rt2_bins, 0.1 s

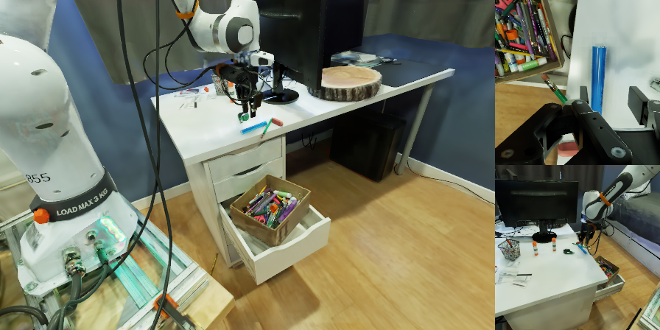R 580 82 79, -1 4 -100, 22 97 4, 44. Camera -26 -501 438, 57 58 -58, 67 -74 -9

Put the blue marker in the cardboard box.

0 128 128 128 128 128 128 127
